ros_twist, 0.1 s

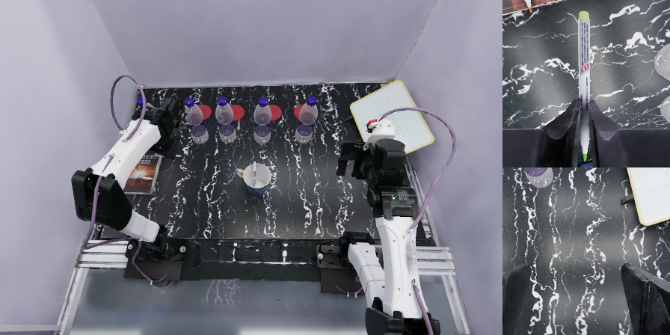R 226 -298 248, 86 2 -51, 2 -100 0, 91. L 279 286 155, 23 40 -89, 96 -23 14, 9. Camera -214 -38 958, 49 5 -87, 6 -100 -3

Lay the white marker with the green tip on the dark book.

right_twist: {linear: {x: 0.000, y: 0.000, z: 0.000}, angular: {x: 0.00, y: 0.00, z: 0.00}}
right_gripper: {position: 0.091}
left_twist: {linear: {x: 0.009, y: 0.132, z: -0.054}, angular: {x: 0.32, y: 0.08, z: 0.27}}
left_gripper: {position: 0.000}
